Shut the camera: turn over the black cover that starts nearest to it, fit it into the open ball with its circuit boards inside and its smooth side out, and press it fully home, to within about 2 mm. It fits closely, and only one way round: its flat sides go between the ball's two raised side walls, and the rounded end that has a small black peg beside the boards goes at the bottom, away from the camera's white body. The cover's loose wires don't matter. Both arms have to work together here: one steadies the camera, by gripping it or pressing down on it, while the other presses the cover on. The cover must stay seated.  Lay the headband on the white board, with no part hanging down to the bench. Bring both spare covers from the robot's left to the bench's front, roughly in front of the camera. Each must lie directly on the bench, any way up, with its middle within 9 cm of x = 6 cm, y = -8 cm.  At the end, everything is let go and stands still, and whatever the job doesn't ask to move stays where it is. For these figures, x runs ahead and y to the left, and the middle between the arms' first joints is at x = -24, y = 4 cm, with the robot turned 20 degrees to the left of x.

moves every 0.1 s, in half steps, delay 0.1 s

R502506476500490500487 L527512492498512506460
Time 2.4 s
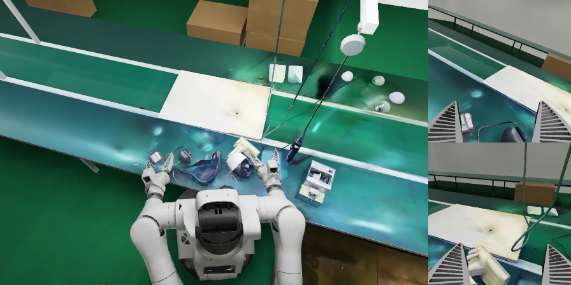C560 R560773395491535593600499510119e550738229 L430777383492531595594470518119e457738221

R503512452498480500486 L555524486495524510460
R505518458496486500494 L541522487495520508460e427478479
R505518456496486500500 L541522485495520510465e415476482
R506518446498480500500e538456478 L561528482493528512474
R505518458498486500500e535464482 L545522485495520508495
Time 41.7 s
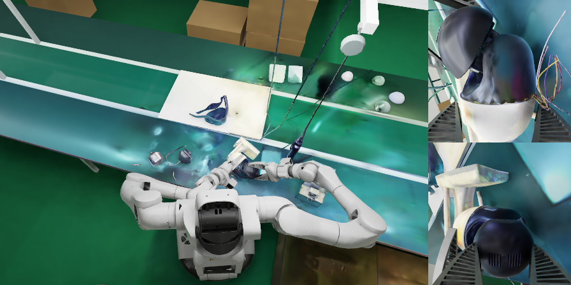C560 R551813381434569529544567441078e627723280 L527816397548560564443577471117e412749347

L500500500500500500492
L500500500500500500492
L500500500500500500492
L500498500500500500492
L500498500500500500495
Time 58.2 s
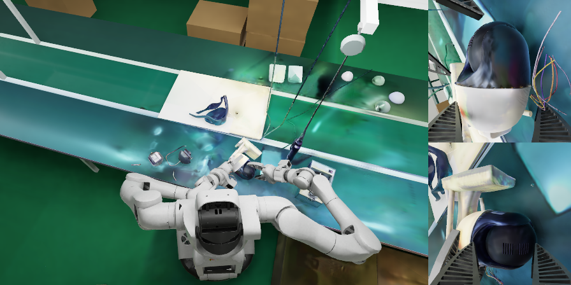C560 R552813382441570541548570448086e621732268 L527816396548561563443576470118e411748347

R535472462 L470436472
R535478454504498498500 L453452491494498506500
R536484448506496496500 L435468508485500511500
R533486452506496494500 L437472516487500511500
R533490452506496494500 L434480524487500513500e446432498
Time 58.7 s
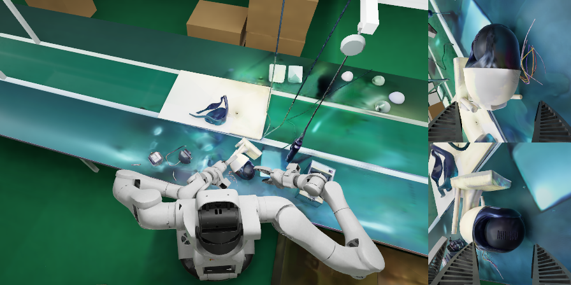C560 R560806373442570542552571453086e617729257 L516807391545568558439571465118e402739347

R534490448506496494500 L432490525483502515500
R534492448506496494500 L434492526483502513500
R532492448508496495500 L434488530485500513500
R534490448508496495500 L432488529485500515500
R533490450508496495500 L432490529485502515500
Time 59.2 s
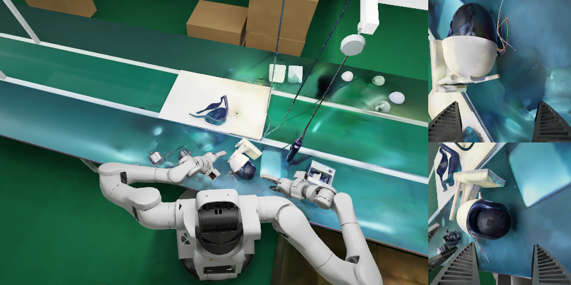C560 R568803361443569544558572461086e609727245 L499806396536582545431556454118e391722346

R533490450508496495500 L432492531483502515500
R533488450508496495500 L428492533483500517500
R533486456508496495500e470482468 L432490531485500515500
R531486456508494495500e474474468 L434492530485502515500
R534490446506494494500 L430492529483502515500e501446510
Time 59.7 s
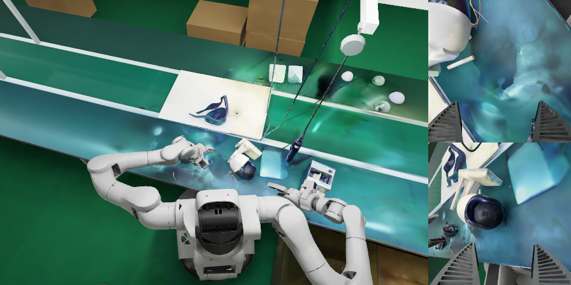C560 R576800350444568547563572470086e599727236 L482806401524592529424537447118e387708345

R532490448506496494500 L436490532483500513500e507446515
R531488454510496495500e464476467 L435484538485500515500
R529486458510496495500e470452464 L436490532483502515500
R529488454506496494500 L444494526483502513500
R520492469 L467492520491502507500e515464517
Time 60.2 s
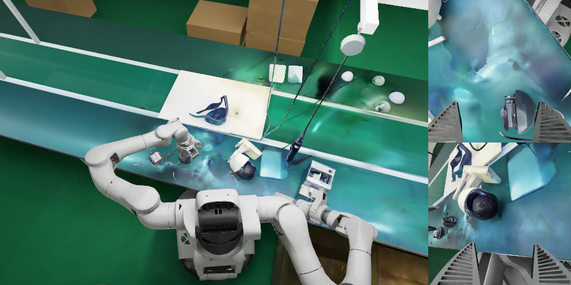C560 R583797338445567549568570480086e592722229 L464806406511599512420516442118e389698348

R518492477504498496500e489460483 L475492516494502506500e515460515
R522494475504498494500e487460483 L472484524496502506500
R518496473502498496500 L475488520494500506500
R513498479 L479494511494500506500
R513498483502500498500 L483496509496502504500e519466515
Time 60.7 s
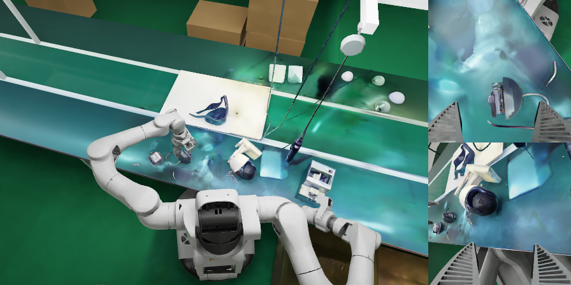C560 R587795332445567550570569484086e588715226 L456806409506600504419507442118e392693352

R513498485 L488496505496502504500e519458513
R511500487502500498500 L493482522
R511500489e488510497 L495488516500500500500
R511500489e488512497 L494496506498500502500e517472509
R510496495502500498500 L494496506498500502500e521466511
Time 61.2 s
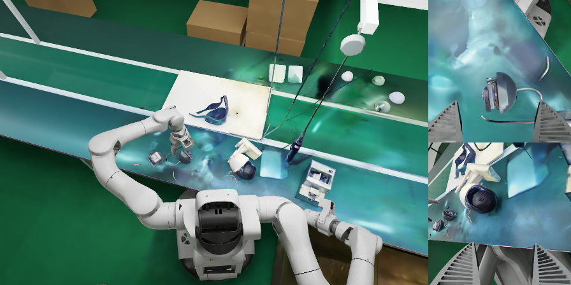C560 R588795329445567551571569486086e586714224 L452807410503600500419502442118e396688354

R511498493 L497484518500502502500
R510498497 L499490512
R508500497 L502496502
R506500496e496506500 Le506482500
R506500496e496506500 Le506482500
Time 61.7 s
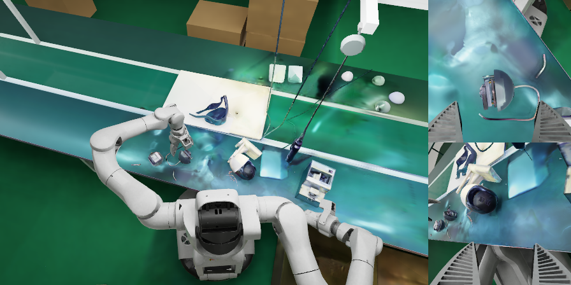C560 R589794328445566551571569486086e585715224 L451806411501600498419500442118e398684356

R504500500 L505490508
L504494506
hold
hold
hold
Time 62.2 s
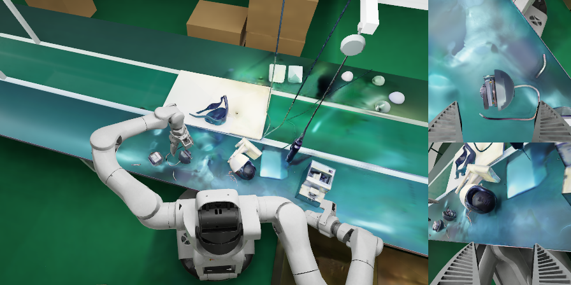C560 R589794328446567551571569486086e585716224 L451805411501600499418500442118e399682356

hold
hold
hold
L500530496500492500495
L499554492500486500495
L495560490500486500492
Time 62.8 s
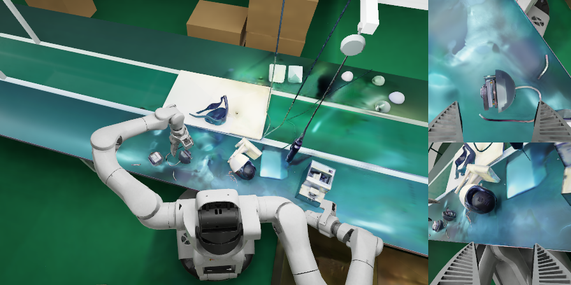C560 R589795328446567551571569486086e584716224 L452809411502600499420501439115e400683357

L496536494500492500492e511498509
L496530496500496500492e517492511
L501520510502498500492
L500524506502498502492
L500524500500498502492
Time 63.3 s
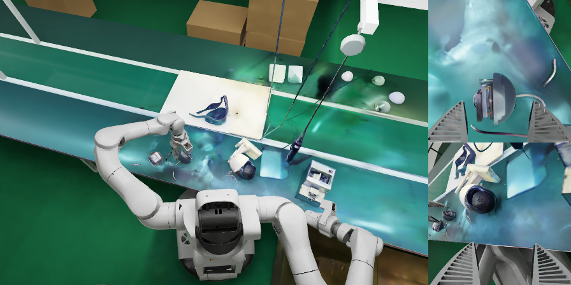C560 R589795328446567551571569486086e584716224 L451818410502600499424501435099e402685359

L498522500500500500492
L496518500500500500496
L496516498e512494507
L496516500e515492509
L502506506
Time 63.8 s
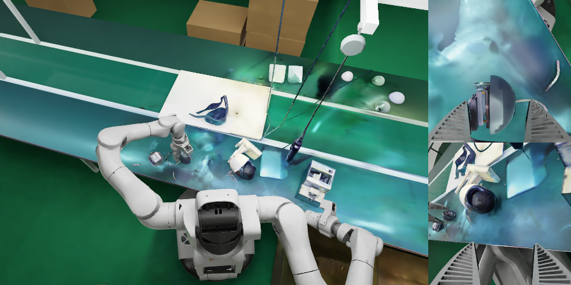C560 R589795328446567551571569486086e584716224 L451823409502600498424500435090e404686360

L502508504
L500508500
L500506496
L500504498
hold
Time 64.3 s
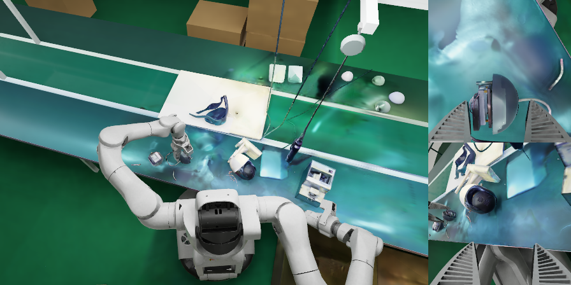C560 R589795328446567551571569486086e584716224 L451824410502600499424501435090e405686361

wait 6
L500500500500500500493
L500500500500500500493
L500500500500500500486
L500500500500500500486
L500500500500500500486
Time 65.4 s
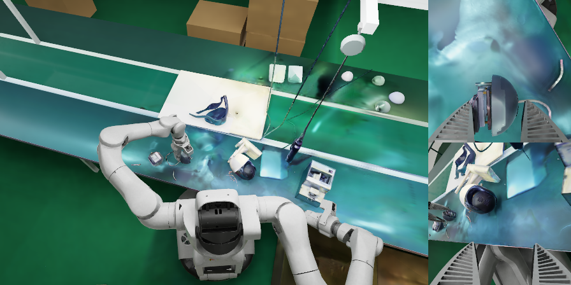C560 R589795328446567551571569486086e584716224 L451824410502600499424501435073e405686361

L500500500500500500486
L500500500500500500486
L500500500500500500486
L500500500500500500493
L500500500500500500493
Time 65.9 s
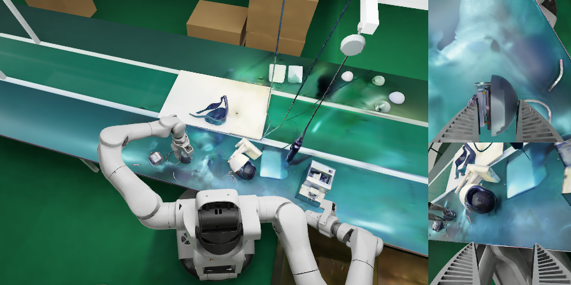C560 R589795328446567551571569486086e584716224 L451824410502600499424500435060e405686361

L500500500500500500493
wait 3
L504454498
L510410497
L545408487502496500490
L574428475
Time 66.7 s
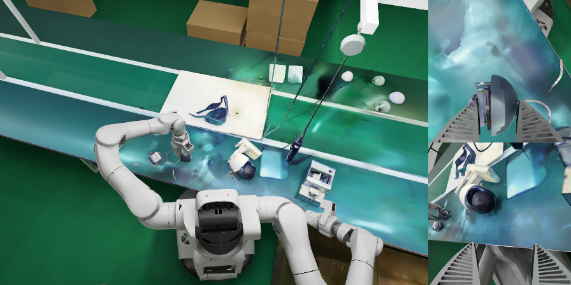C560 R589795328446567551571569486086e584716224 L454814408502600498424500435060e404681359

L576448469
L564460472500498500490
L558464472e538462509
L535478482e534462504
L535474490502498502490
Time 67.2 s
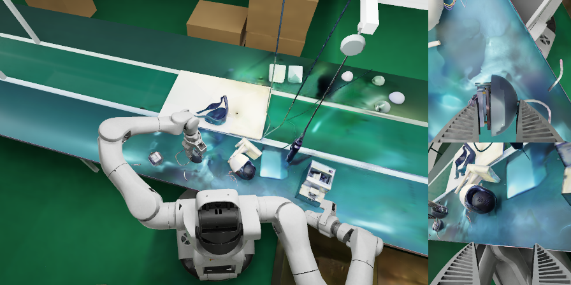C560 R589795328446567551571569486086e584716224 L470803401502600498425500434060e410673361

L549468481
L560464474
L533480482
L533480482500498500490
L548470475e542466501
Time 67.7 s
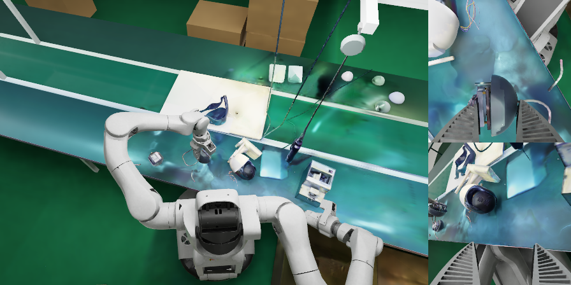C560 R589795328446567551571569486086e584716224 L481797398502600499426501433060e418668362

L558466472500496502490e552460502
L533476488
L535478486
L548472477
L558466474500498500490
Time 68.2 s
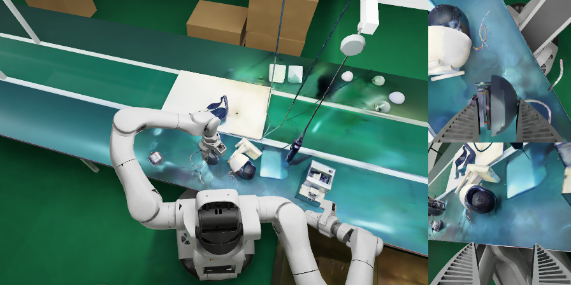C560 R589795328446567551571569486086e584716224 L493790392502600499427501431060e427663363

L533480484e534476494
L533486482e540478495
L552482479502498502490
L564482474
L537490484
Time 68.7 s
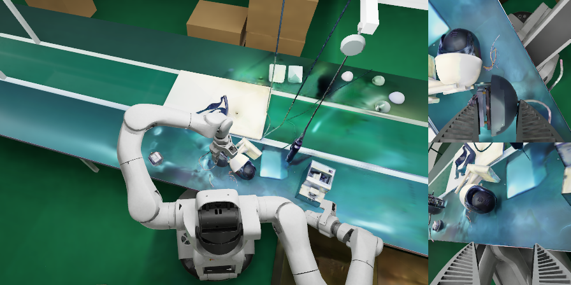C560 R589795328446567551571569486086e584716224 L506785387502600499428501431060e437659363

L537498480500496500490
L554500474
L564502468
L538504478
L538504478498496502490
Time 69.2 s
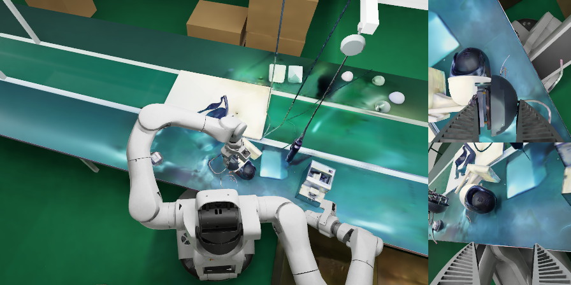C560 R589795328446567551571569486086e584716224 L519784382502600500429502430060e448659363

L554502474
L564502468
L538502478
L538502476
L552502471500496502490
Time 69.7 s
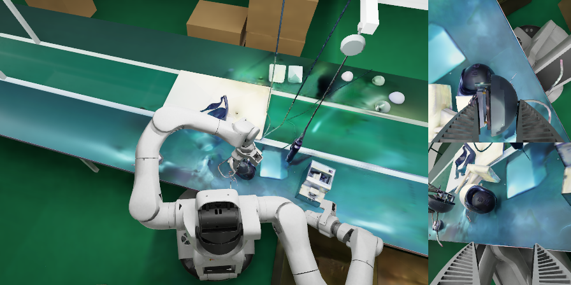C560 R589795328446567551571569486086e584716224 L531784377502600499430501429060e459662362

L565502464
L538504476
L538504475498498502490
L552502471
L565500464498496500490
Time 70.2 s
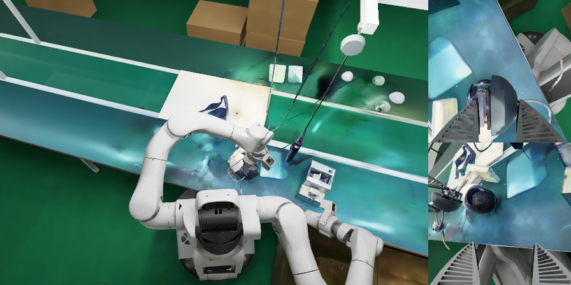C560 R589795328446567551571569486086e584716224 L545784371502600500431501427060e471664359

L538502475
L532520476
L542536477
L546540475
L527554484
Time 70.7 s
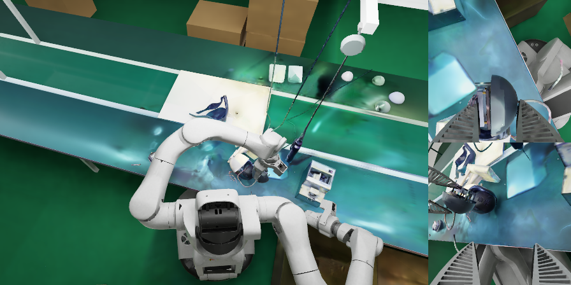C560 R589795328446567551571569486086e584716224 L557788366503600500432502427060e482671356

L505574478e502614532
L499580482496496502490e498608524
L499552480494496502490
L497552484
L499566492
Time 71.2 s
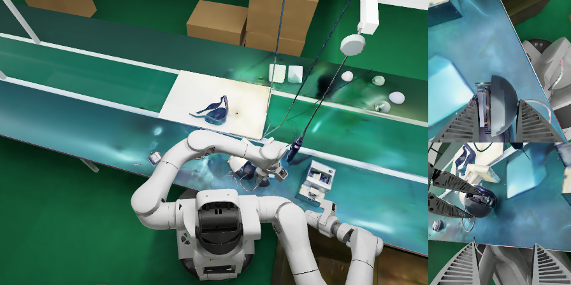C560 R589795328446567551571569486086e584716224 L560802365502600500433502426060e484693360

L497572490
L497548488e502536498
L497540490e502526498
L498538496
L500536496
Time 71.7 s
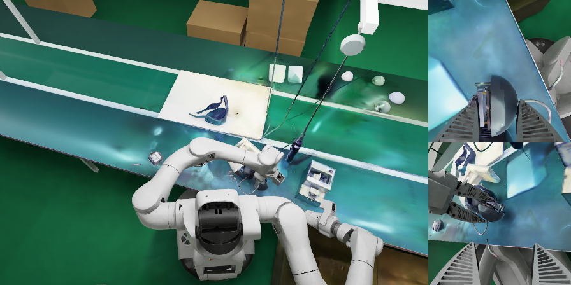C560 R589795328446567551571569486086e584716224 L559815365502600499433501426060e484704360

L498530494
L497526492
L498520498
L500516500
L500514500
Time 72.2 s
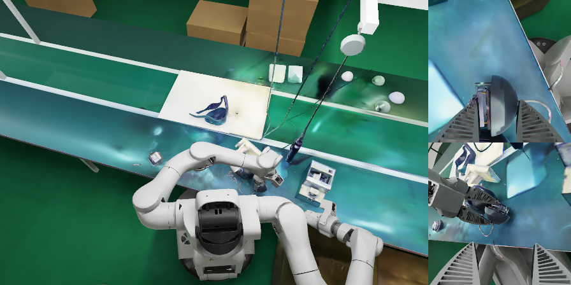C560 R589795328446567551571569486086e584716224 L559821364502600499433501426060e485710359

L498514496
L496514496
L496514496
L498508500
hold
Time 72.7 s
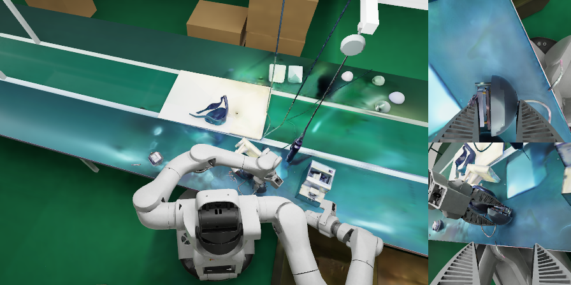C560 R589795328446567551571569486086e584716224 L559824364502600499433500426060e485713359

hold
hold
L498502502502500500531
L498502502502500500531
L498502500500500500520
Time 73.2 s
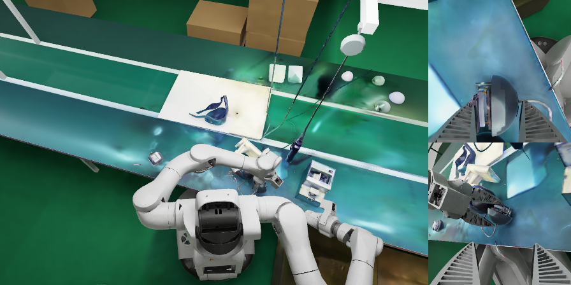C560 R589795328446567551571569486086e584716224 L559824364502600499433501426078e485713359

hold
hold
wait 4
L500454500
L500410500
L492390505
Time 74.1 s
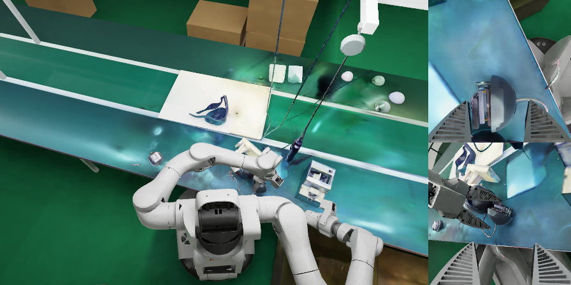C560 R589795328446567551571569486086e584716224 L560819363502600499433500426088e483710360

L483388513
L452406525504502500500
L426426531504504500500
L418460530e426442531
L422482529e432454523
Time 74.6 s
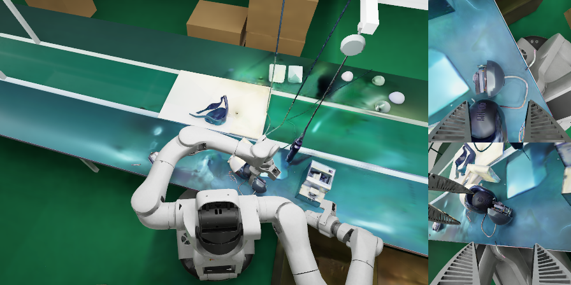C560 R589795328446567551571569486086e584716224 L550797366503600499431501428088e474691366

L424492531502500502500
L452494521
L455498515
L441500516498504500500e445466506
L426500521e436456504
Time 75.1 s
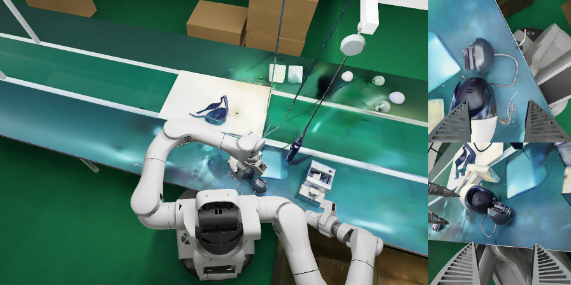C560 R589795328446567551571569486086e584716224 L535796370502600499431500428088e460685370

L456492521
L457494517
L441498516
L428498521500502500500e440460494
L457496515e469458490
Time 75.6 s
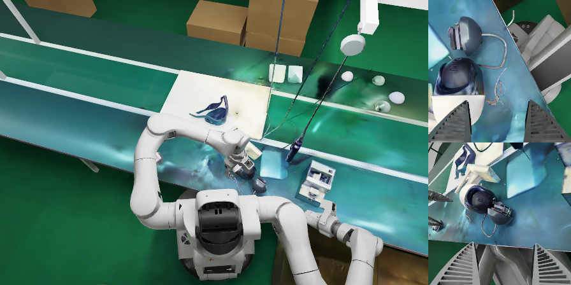C560 R589795328446567551571569486086e584716224 L520796375502600498430500429088e447679371

L459490519
L441496518502502500500
L428498521
L459496517
L459498517500502500500e469476488
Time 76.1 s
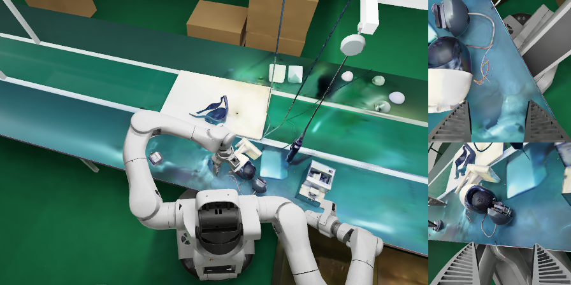C560 R589795328446567551571569486086e584716224 L506796378502600499429501430088e435673368

L443502518e457472483
L432498521
L461496515
L461498517500502498500
L443502518
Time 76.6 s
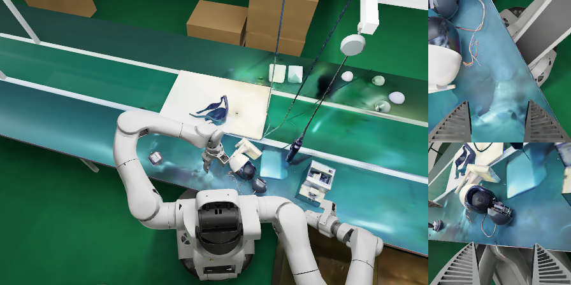C560 R589795328446567551571569486086e584716224 L494797382502600499428500431088e425669365

L430500521500502500500e450482475
L459498513e475480482
L463496518
L443500518500504500500
L430500523
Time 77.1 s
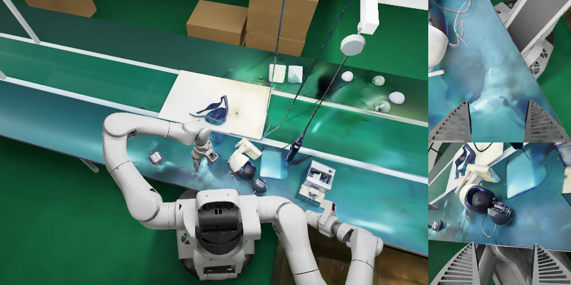C560 R589795328446567551571569486086e584716224 L480798386501600499427500432088e415667361

L459498515
L459498517
L441502520502502500500
L430502523e462490469
L459498515e483484481
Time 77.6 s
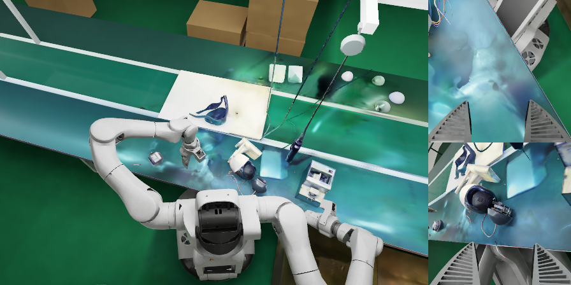C560 R589795328446567551571569486086e584716224 L466800390501600498426500433088e406667355

L460494523
L442498522500502500500
L430500525
L459498517
L457500515502502500500
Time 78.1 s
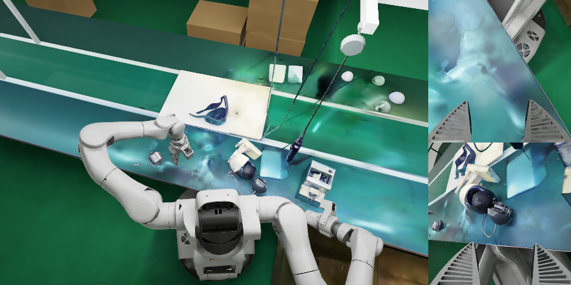C560 R589795328446567551571569486086e584716224 L453801394502600498425500434088e399666349

L439502520
L428502523e478496476
L457498517e493490487
L460494521502502498500
L442500522
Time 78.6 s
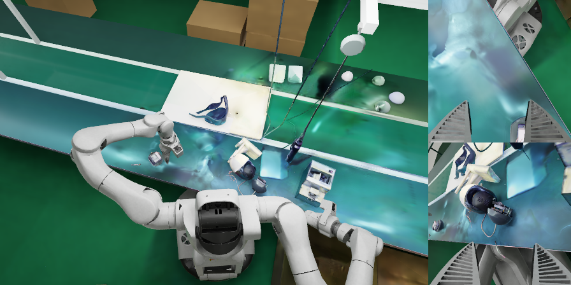C560 R589795328446567551571569486086e584716224 L440802397501600499424500435088e395667345

L428502523500502500500
L457500515
L455500515
L439502518500502500500
L433504519e494500494
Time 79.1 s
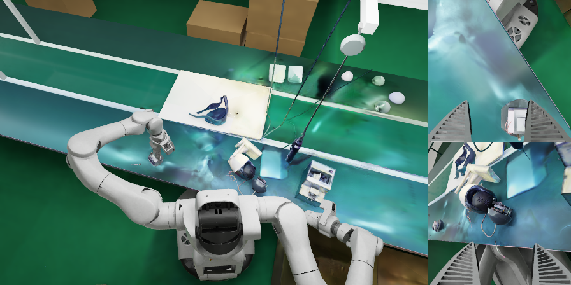C560 R589795328446567551571569486086e584716224 L427803402502600499423501436088e391668342

L457502513e502494498
L465496518
L465498516502504500500
L465500512
L472502506
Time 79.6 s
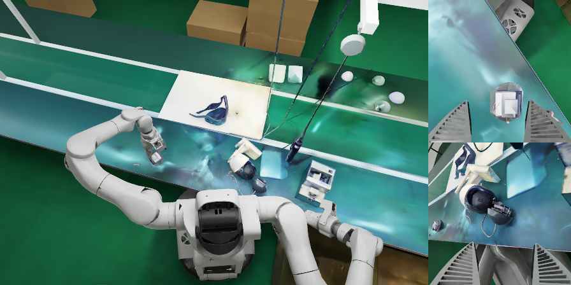C560 R589795328446567551571569486086e584716224 L416803405502600499422501437088e390669341

L478502506
L482502505
L484502503
L486502503
L486502503
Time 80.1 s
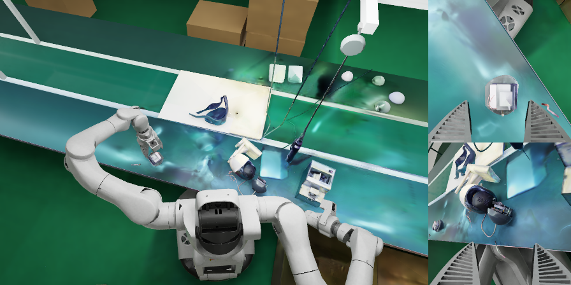C560 R589795328446567551571569486086e584716224 L411804406502600499422501437089e390670341

L486502503
L486502503e508494505
L490502501e508494505
L500494504
L502494502
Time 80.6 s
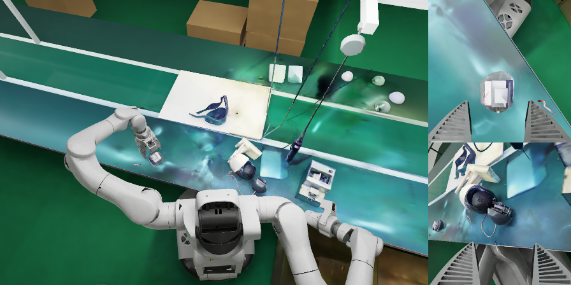C560 R589795328446567551571569486086e584716224 L408805407502600499422501438089e390670342

L502496502
hold
hold
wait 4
L498530500500502500493
L498554500500502500493
